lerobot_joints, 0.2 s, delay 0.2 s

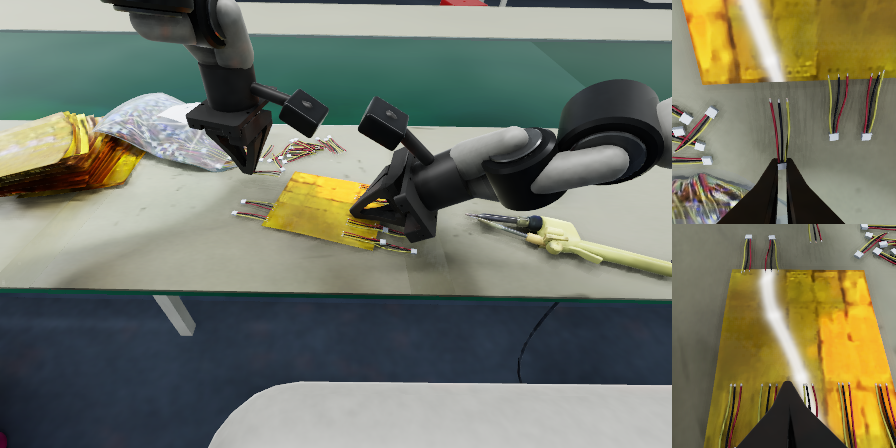R joints -84 65 -87 -134 67 18 -14, 366 27 14, 21 76 -62, 97 -26 0, 0. L joints -108 58 -93 -107 19 18 -74, 431 177 36, 0 1 -100, -95 30 0, 5. Torso joints 320. Base. Camera 62 59 302, 70 0 -72, 1 -100 1
{"right_j1.pos": -84.1, "right_j2.pos": 65.1, "right_j3.pos": -86.7, "right_j4.pos": -133.6, "right_j5.pos": 67.0, "right_j6.pos": 18.1, "right_j7.pos": -13.8, "right_grip.pos": 0, "left_j1.pos": -108.0, "left_j2.pos": 58.0, "left_j3.pos": -93.0, "left_j4.pos": -106.6, "left_j5.pos": 18.8, "left_j6.pos": 17.5, "left_j7.pos": -74.1, "left_grip.pos": 6, "t1.pos": 320.0, "forward.pos": 0.0, "left.pos": 0.0, "turn_left.pos": 0.0}

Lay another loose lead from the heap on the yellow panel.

{"right_j1.pos": -84.1, "right_j2.pos": 65.1, "right_j3.pos": -86.7, "right_j4.pos": -133.6, "right_j5.pos": 67.0, "right_j6.pos": 18.1, "right_j7.pos": -13.8, "right_grip.pos": 0, "left_j1.pos": -108.3, "left_j2.pos": 59.0, "left_j3.pos": -94.0, "left_j4.pos": -107.9, "left_j5.pos": 18.9, "left_j6.pos": 17.9, "left_j7.pos": -72.9, "left_grip.pos": 0, "t1.pos": 320.0, "forward.pos": -0.2, "left.pos": 0.0, "turn_left.pos": 0.0}
